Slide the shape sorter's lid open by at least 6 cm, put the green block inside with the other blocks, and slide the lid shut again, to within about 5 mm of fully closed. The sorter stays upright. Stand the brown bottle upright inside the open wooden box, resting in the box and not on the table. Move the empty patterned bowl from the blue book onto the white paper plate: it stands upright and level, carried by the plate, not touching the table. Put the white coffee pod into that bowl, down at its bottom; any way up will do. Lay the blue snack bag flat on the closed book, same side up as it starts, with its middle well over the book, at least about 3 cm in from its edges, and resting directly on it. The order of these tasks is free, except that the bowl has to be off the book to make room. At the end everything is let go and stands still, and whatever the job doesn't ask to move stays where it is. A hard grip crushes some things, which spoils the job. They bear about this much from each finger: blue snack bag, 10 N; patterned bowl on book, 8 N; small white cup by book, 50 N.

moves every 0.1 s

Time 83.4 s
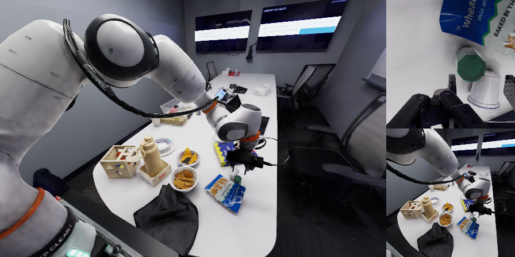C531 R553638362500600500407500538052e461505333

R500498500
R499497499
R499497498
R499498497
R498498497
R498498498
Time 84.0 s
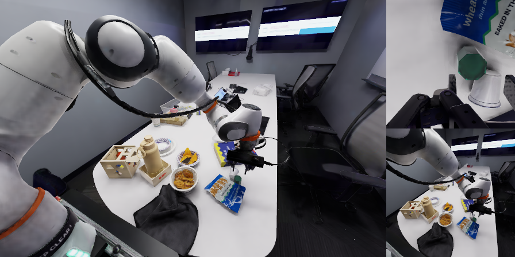C531 R554638362500600500407500538052e461505333

R498498499
R498499499
R498499499
R498499499
R498499499
R499508499501499500500
R501517500501498500500
R502526501
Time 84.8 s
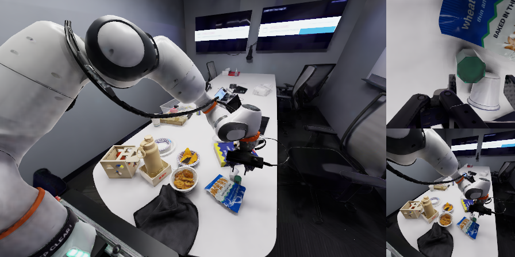C531 R553639362499600499408500538052e461506334

R503532502501497500500
R505533503501496499500
R509531504502497498500
R511526505502497498500
R512522505502497498500
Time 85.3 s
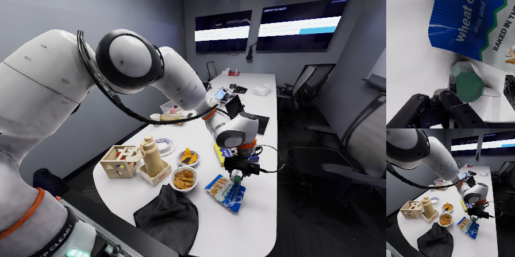C531 R551648361497600498407499538052e462510335

R513519505502497498500
R513515506503497497500
R512515506503497497500
R511516506503498498500
R510517506502498498500
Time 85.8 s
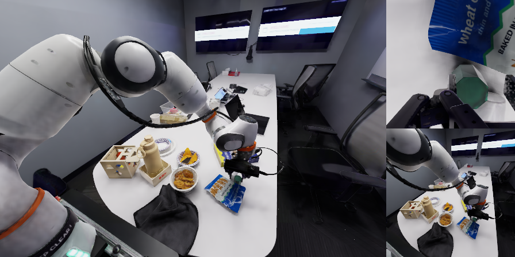C531 R551651360498600498407499537052e463512335

R511515506502498498500
R511513506502498498500
R509513505502498498500
R509513505502498498500
R509513505502498498500
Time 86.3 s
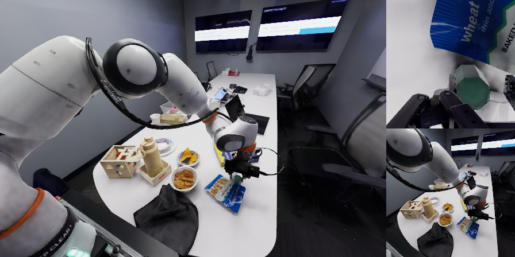C531 R552652361499600498407499537052e464513335

R508512504502498498500
R507507502
R505501502
R503496502
R501494502
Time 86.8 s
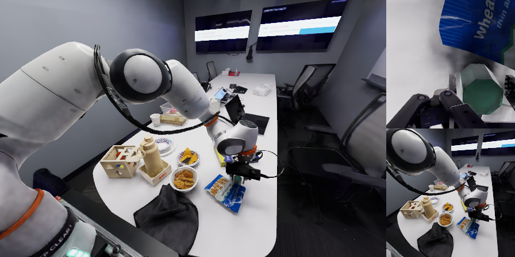C531 R554655362500600500407500536052e466517335

R498495501
R496497499
R496497498
R496497498
R496497498
R496497498
R496497498
R496497498500500501460
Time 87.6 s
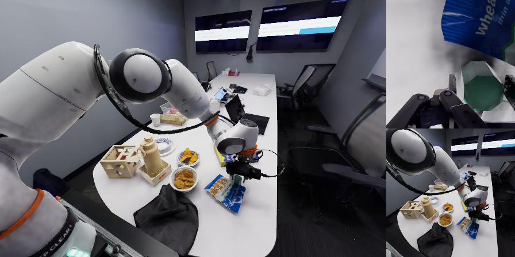C531 R554655362501600500407501536051e466517335

R496498499500500501460
R497498500500500501460
R498499500500500501460
R498500500500500501463
R499500500500500501463
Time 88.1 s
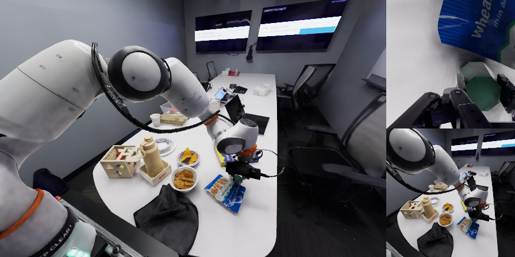C531 R554654362500600500407500536037e465515334

R500500500500500500463
hold
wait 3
R499486499
R497472498
R496451498499497500490
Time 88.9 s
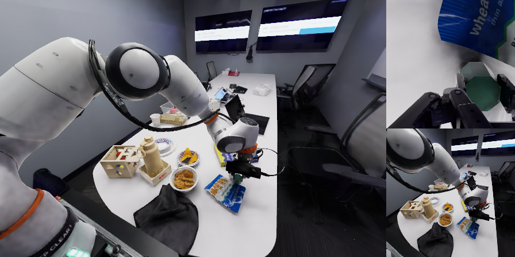C531 R554651362500600501407500536037e464513334

R494435498499495501490
R487426497498490501490
R479423497497486502490
R466429497496483502490
R457435498496482502490
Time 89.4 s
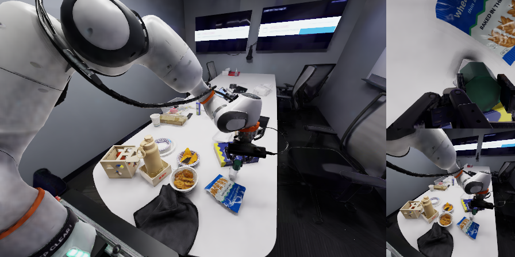C531 R549625365498600501403497522037e456496330

R447444499496482501490
R441451500496482501490
R442460499496484501490
R446467498496485500490
R453473497497487500490
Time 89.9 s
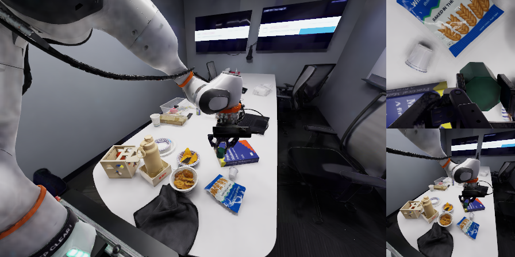C531 R529610369495600499400495501037e443479324

R456477497497488499490
R458478497497489499490
R459479499498490499490
R459479500498490499490
R459479501498490499490
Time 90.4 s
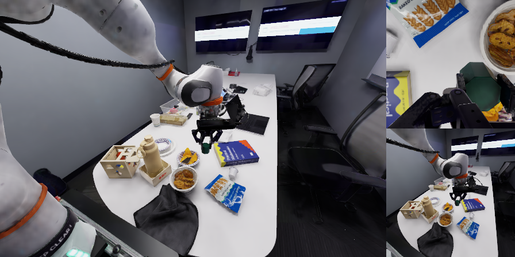C531 R511603370493600496401493487037e434471317

R459479502498491499490
R459479503498491499490
R459479504498491498490
R460479504498492498490
R460479504498493498490
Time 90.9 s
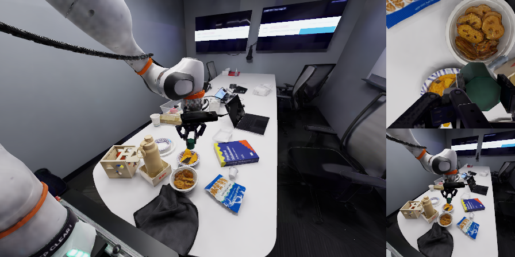C531 R493598373492600494404491472037e426465310

R460479504499493498490
R461479505499493498490
R461479505499493498490
R461478505498493498490
R462478506498493497490
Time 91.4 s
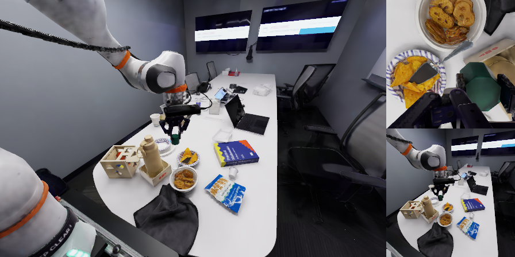C531 R475592376491599493409489460037e419461301

R463479506498493497490
R463479507499493497490
R464479507499494498490
R464479507499494498490
R464479507499493497490
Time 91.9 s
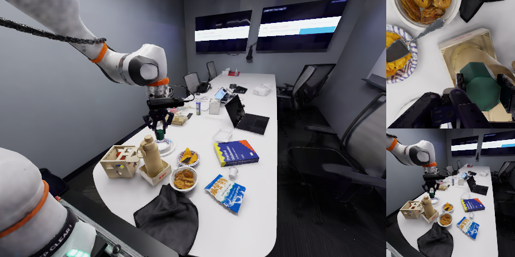C531 R458586379491599491415487448037e414460294

R464479508499493497490
R464479508499493497490
R464479509499494497490
R465480509499494497490
R464480510500494497490
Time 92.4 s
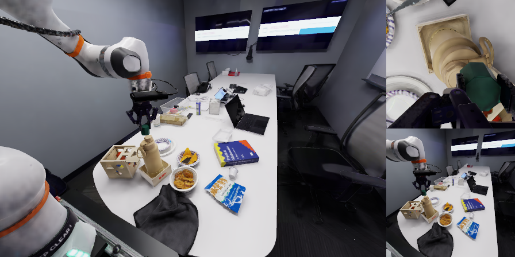C531 R441580381492599488423486437037e410459289

R463480511500494498490
R463480511500494498490
R462480512500494499490
R461479513500494499490
R460479514500495499490
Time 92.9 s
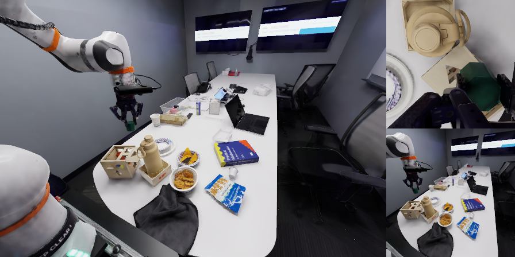C531 R425575383494599486433486428037e408458285

R459479516500494500490
R458480518500494500490
R460481519500494500490
R460487519500493500490
R458491519500492501490
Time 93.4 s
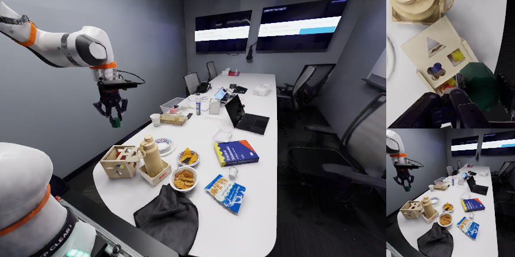C531 R408570385495599485443485419037e406458284

R464495518499493501490
R465503519499491501490
R465511521498489501490
R474512521499491501490
R475519522499490502490
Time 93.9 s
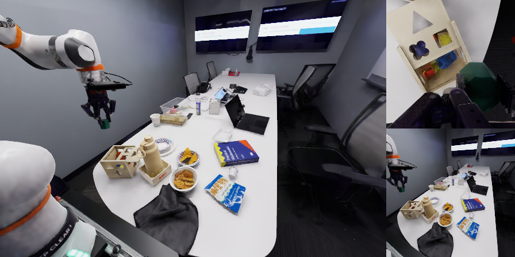C531 R395573385496598483455483412037e405459287

R476524524500489502490
R477530524500489502490
R478534524500489502490
R481535523500490502490
R484536523501491502490
